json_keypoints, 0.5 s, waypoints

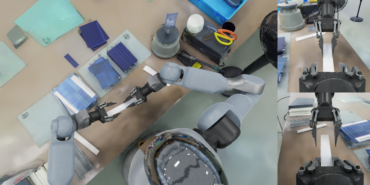R 334 -60 90, 17 80 -58, 98 -21 0, 28. L 345 -12 99, -17 -80 -57, -98 21 -1, 56. Camera 110 41 1176, 21 -17 -96, -64 -77 0
{"right": {"points": [313.5, -156.2, 159.9, 309.9, -55.4, 90.5, 357.2, -65.3, 90.5]}, "left": {"points": [365.3, 84.2, 167.6, 307.7, -3.8, 98.3, 382.1, -20.0, 98.9]}}

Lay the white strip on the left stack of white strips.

{"right": {"points": [313.5, -156.1, 159.9, 312.3, -55.9, 90.5, 354.6, -64.7, 90.4]}, "left": {"points": [363.9, 78.3, 153.8, 306.1, -9.8, 84.9, 380.3, -26.0, 85.1]}}
